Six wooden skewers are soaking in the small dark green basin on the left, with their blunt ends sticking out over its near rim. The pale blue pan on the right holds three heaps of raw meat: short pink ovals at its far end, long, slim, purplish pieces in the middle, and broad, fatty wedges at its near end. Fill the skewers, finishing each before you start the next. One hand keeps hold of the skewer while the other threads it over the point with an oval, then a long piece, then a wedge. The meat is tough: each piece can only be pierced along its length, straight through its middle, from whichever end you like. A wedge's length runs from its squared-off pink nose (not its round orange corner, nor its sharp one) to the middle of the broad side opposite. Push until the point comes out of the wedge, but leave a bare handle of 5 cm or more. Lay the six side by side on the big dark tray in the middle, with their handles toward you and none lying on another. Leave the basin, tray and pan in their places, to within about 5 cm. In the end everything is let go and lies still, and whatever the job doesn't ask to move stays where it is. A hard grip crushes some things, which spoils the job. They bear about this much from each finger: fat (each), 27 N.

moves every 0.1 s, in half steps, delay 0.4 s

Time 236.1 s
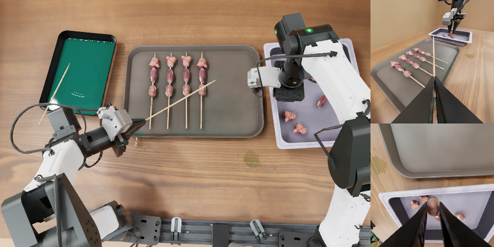C572 R550699329500600495499505600023 L462693310582535546549498413003

R455468507510490507490 L506502496
R465470511512494507490
R475472514510496507490
R477474512510496507490
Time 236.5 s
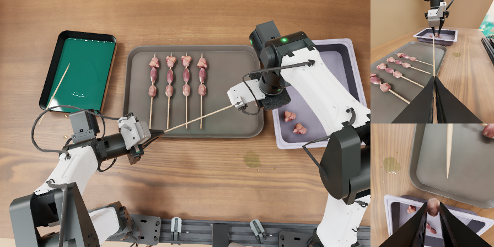C572 R538699325500600495469504595023 L472695304587534535537500407003

R477474512510496507490
R477474510510496507490
R481476509508498507490
R488480505506498504490
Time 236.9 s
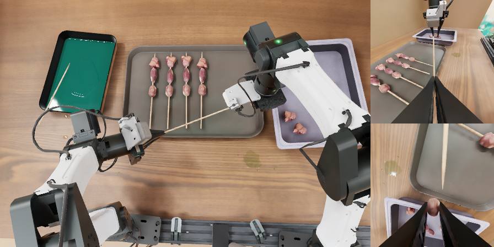C572 R536698325500600496467503594022 L472695304588534534536500407003

R494482506
R498486502
R498488502
R500492500
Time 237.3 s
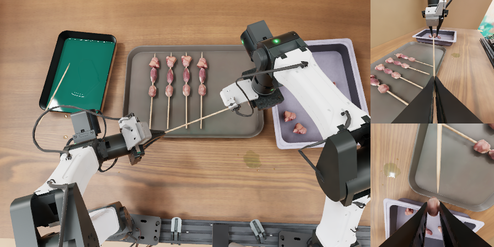C572 R534697326498600498465501594022 L473695304588534534536499407003

R500494500
hold
hold
hold
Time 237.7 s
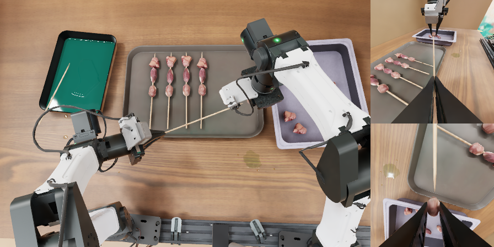C572 R533695327497600499465499594022 L473695304588534534536499407003

R500502500
hold
R498504500
R496504500
R494504498
R492506497
R490506497
R488506495
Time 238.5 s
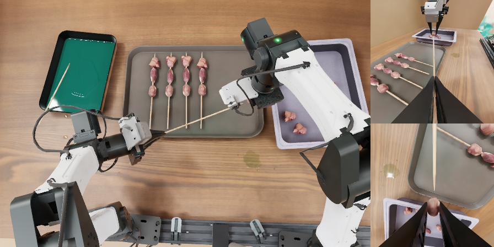C572 R533695327497600500465499594022 L473695304588534534536499407003

R484506495
R483506493498504500490
R469502490
R455500485498504502490
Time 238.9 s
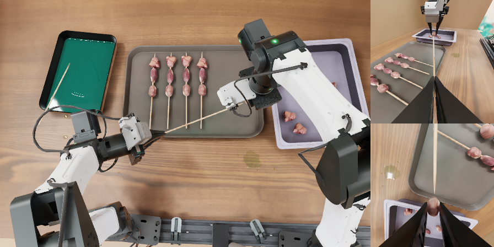C572 R531695326497600500464499593022 L473695304588534534536499407003

R430500477
R410504469498504502490
R397506462496506502490 L498504500
R379510455493504508490 L498504500
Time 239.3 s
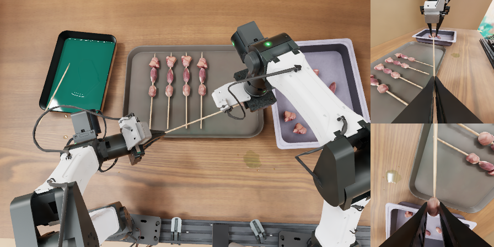C572 R528695325496600500464499593022 L473695304588533534536499407003

R368518448489502511490 L498506500
R362524441485498515490 L498504500
R374524442483496517490
R390524446481496519490
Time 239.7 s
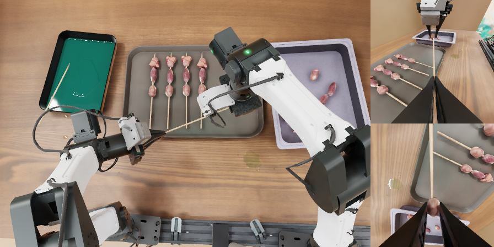C572 R519692322502600505465496594022 L473694304588532534536499407003

R407524451480494521490 L502498498
R419524456480494521490 L502498498
R427524458480494521490 L502498498
R429524461481494519490
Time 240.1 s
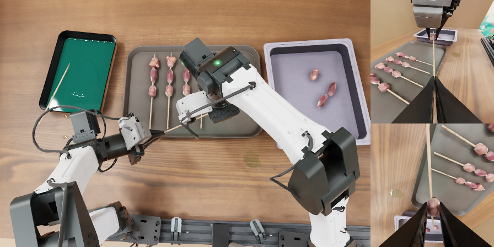C572 R508692319505600508466494594022 L472695304587534534537499407003

R433524461481494519490
R435524463481494519490
R439522463483494519490
R440522465483494519490
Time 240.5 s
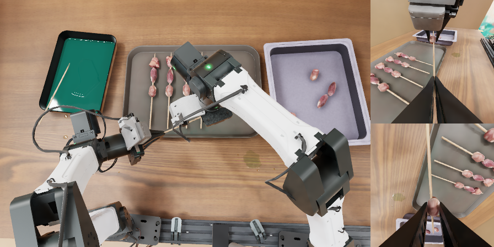C572 R504692317504600508466494594022 L472695304587534534537499407003

R442522468483494517490
R444522468483494517490
R448520470483494517490
R450518470485496517490 L502494500
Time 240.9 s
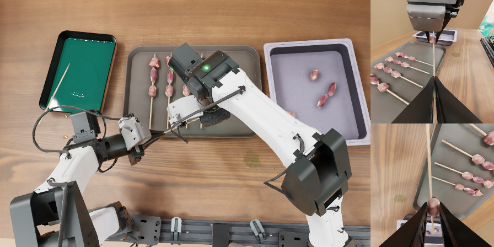C572 R503692317504600507466495594022 L472695304588534534537499407003

R456514473485496517490 L502494500
R460512475485496515490 L502492500
R462514475487496515490 L502492500
R466512477487496513490 L502492500
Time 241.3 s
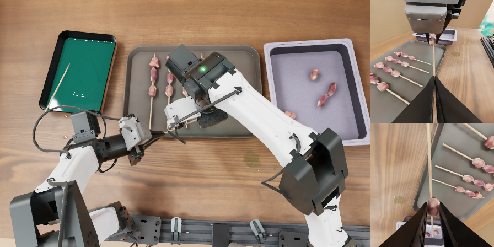C572 R501693316503600506465496594022 L472696304587535534537498407003

R468508477489496513490 L504490502
R470508478489498513490 L504490502
R472508478489498511490 L504490502
R473508480489498511490 L504492502
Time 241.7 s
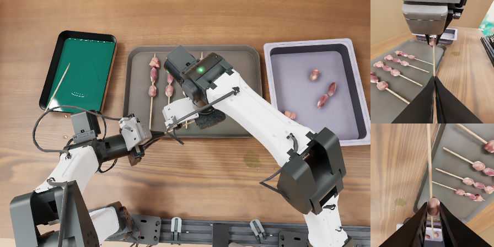C572 R500693316502600505465496594022 L472696304587536534537498407003

R475508480489498511490 L504492502
R479508482489498509490 L504492500
R481508483489498507490 L502492500
R483508485491498507490 L502492500
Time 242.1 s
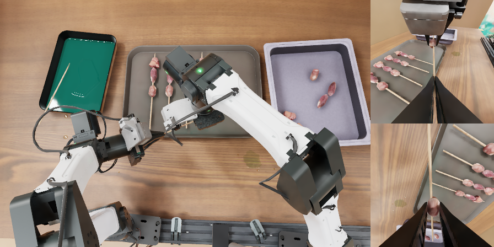C572 R499693315500600504465496593022 L472696304587536534537498407003

R485508487492498505490 L502492500
R489508487494498506490 L502492500
R491508489494498504490 L502492500
R493508489494498504490 L502492500
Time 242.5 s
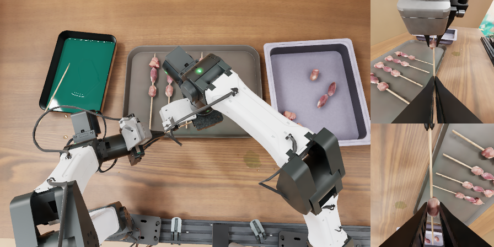C572 R498694314498600503465497593022 L472696304587535534537499407003

R493506489 L502492500
R495508490 L502492500
R495506492 L502492500
R497506492 L502494500
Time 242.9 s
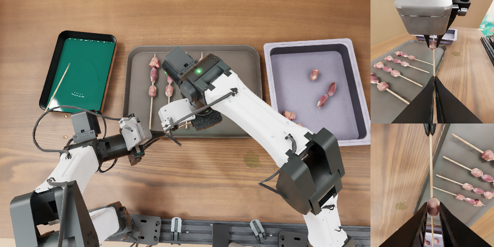C572 R497694314497600502465497593022 L472696304587535534537499407003

R497508492 L502494500
R497506492 L502494500
R498506494 L502494500
R498506494 L502494500
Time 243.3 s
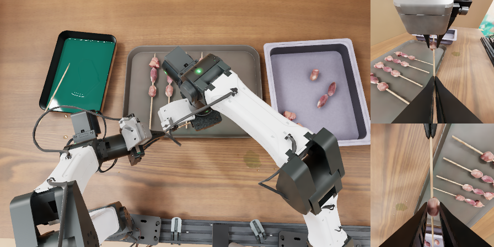C572 R497694314496600501465498593022 L472696304587535534537499407003

R498508494 L502494500
R500506494 L502494500
R500506494 L502494500
R500506496 L502494500
R500508496 L502494500
R500506496 L502494500
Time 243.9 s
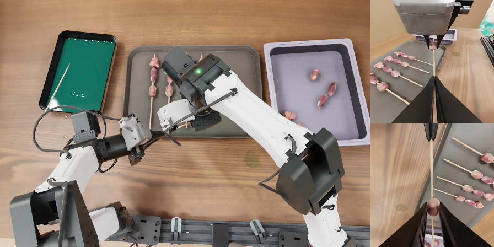C572 R496694313495600501464498593022 L472696304587535534537499407003

R502508496 L500494500
R502506496 L500496500
R502508496 L500496500
R502508498 L500496500
R504508498498500498522 L500496500
R504508498498500498522 L500496500
R510508501500500494514
R540508527507506484500 L492516505497496510498
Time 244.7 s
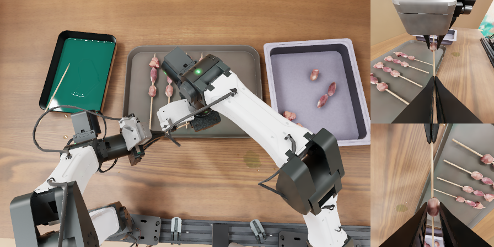C572 R496694313495600500464498593022 L472696304587535534537498407003

R551506538511508483500 L490522505495494514498
R547504536511508483500 L490522505495494514498
R542502531511506485500 L492520505495496512498
R530500522511502487500 L492514505497496510498
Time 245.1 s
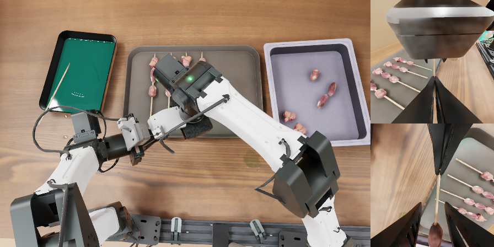C572 R489694308488599494460501592043 L474692303590528532534498406003

R529480516509502489500 L494510504498498506498
R533462515507504492500 L496506502
R566452529506534496500 L500502502
R599450544506564498500
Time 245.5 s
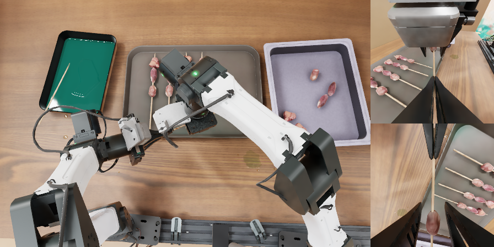C572 R493694311491600497463500593043 L473694304589532533535499407003

R643460549506602498500
R669472547506628498500
R675484549508642499500
R677492548506646498500 L500496502
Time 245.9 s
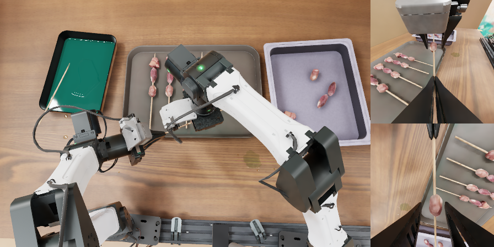C572 R500693313495600496471503596043 L473695304588534534536499407003

R675496545506640496500
R675494545506634496500
R673492547508628497500
R675492547508624497500
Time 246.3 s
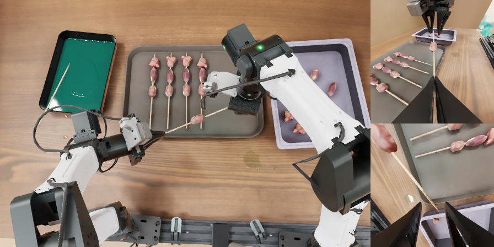C572 R527692322494600499534503594043 L473695304588535533536499407003

R675496547506622496500
R673502551506620494500
R659512552504608494500
R645520545502596494500
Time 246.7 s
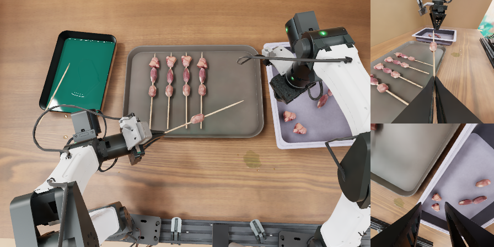C572 R556694331495600502587503549043 L472695304588535533536499407003

R594532531502562494500
R549540518502532494500
R517528511502512494500
R504520502498504494500
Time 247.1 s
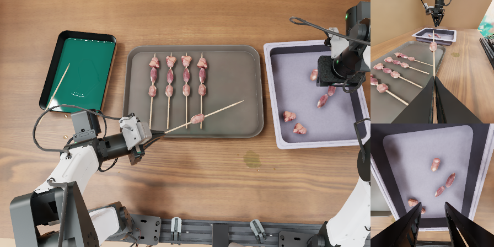C572 R584696338498600505599502490043 L473695304588534533536499407003

R502514496496502496500
R502512496
R502510496
R502508496
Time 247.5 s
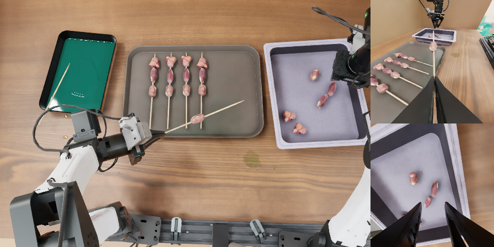C572 R593701342500600508596502471043 L473695304588534533536499407003

R502510496
R500508496
R500506496
hold
hold
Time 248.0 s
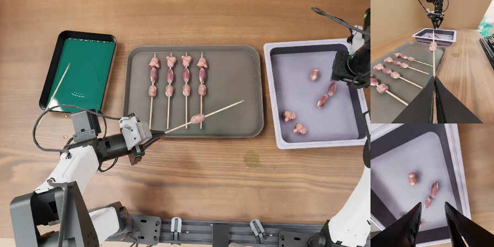C572 R593702342500600507596502470043 L473695304588534533536499407003

R496500502
R496500502
hold
hold
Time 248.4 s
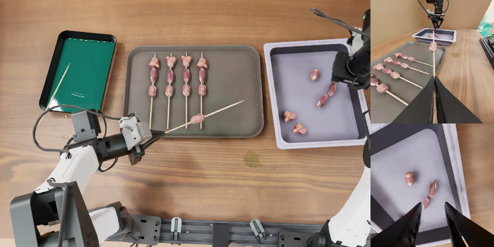C572 R594703342502600506595500470043 L473695304588534533536499407003

hold
hold
R500500502502502500494
R500500504502502500494
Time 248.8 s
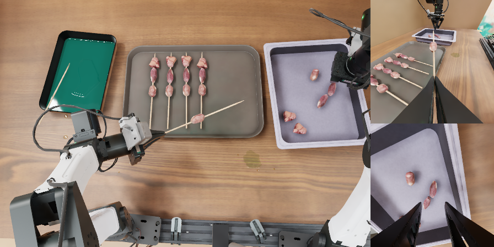C572 R593703342502600506595500470043 L473695304588534533536499407003

R502506504494508504500
R501512508488512505500
R505524514483514507500
R507526519483516509500
R505530514490512505500
R505534512500508504500
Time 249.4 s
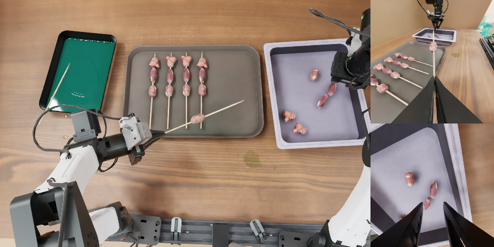C572 R593704341502600503595500468038 L473695304588534533536499407003

R505526508504504502500
R504522504
R502520496
R502520498
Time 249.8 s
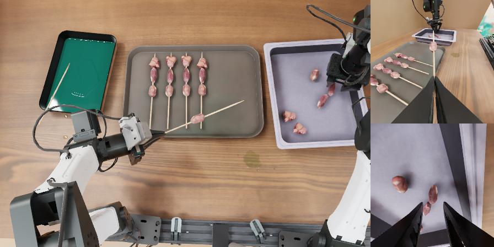C572 R593712342499600491593498463038 L473695304588534533536499407003

R502516496
R502510498
R502506498
R502504498
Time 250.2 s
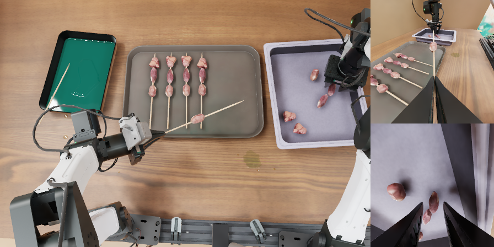C572 R594715343499600493593498463038 L473695304588534533536499407003

R502504498
R502504498
hold
hold
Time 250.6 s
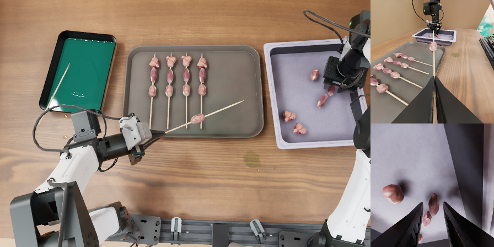C572 R593716343499600492593498463038 L473695304588534533536499407003

hold
hold
hold
hold
hold
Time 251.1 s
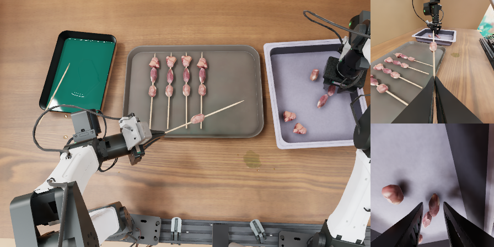C572 R593717343499600492593498463038 L473695304588534533536499407003

hold
hold
hold
hold
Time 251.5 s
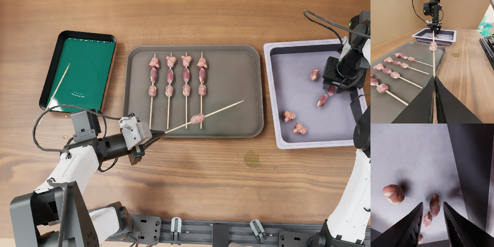C572 R593717343498600492593499463038 L473695304588534533536499407003

hold
R500500500500500500473
R500500500502500500473 L500502500500500502498
R502494506504500498487 L498502500500498504498
R503488510504500498490 L498502502497498508498
R503470512506496498491 L498504502497498512498
R505454516508492499491 L498502502497498514498
R503426516508462497490 L498500502497500512498
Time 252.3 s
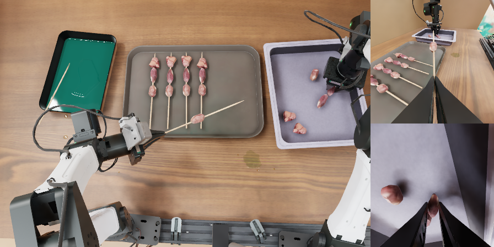C572 R593717343498600493593499462021 L473695304588534533536499407003

R501404518510434495490 L500500502497500512498
R493394514512394495490 L500498504499500508498
R485388507514366495490 L500498502502500506498
R458392501516350497490
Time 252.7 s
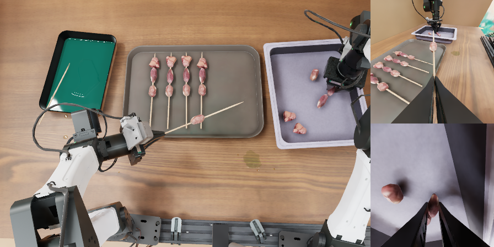C572 R593716342498600492593499464020 L472695304586538533536498407003

R436390499520342498490
R403414483518340499490
R388440469514340499490
R376456465512340501490
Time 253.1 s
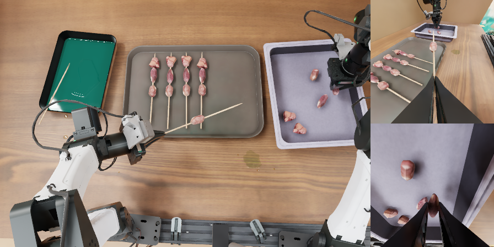C572 R592708341498599489600503507020 L472695304585541532536498407003

R372458464512342501490
R366456466514344503490
R360452465514346505490
R362454467512366505490
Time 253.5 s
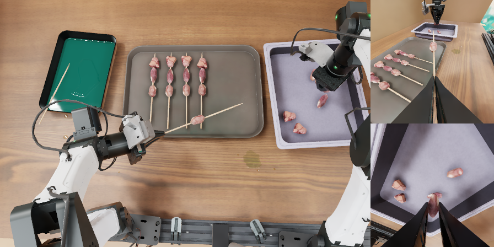C572 R578701337500600494567504574020 L472695304585542532536499407003

R368456470512386507490
R391460480510426507490
R409462487510458505490
R430462497510478505490
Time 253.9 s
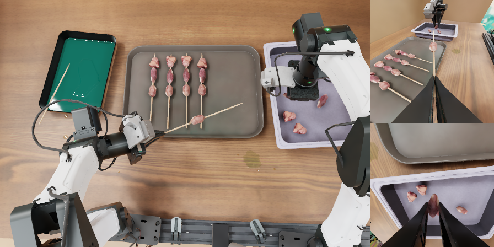C572 R557700330501600496498504600020 L472695304585542533536499407003

R440462503512488505490
R457462509512492505490
R469468508508496505490
R477468508508496505490
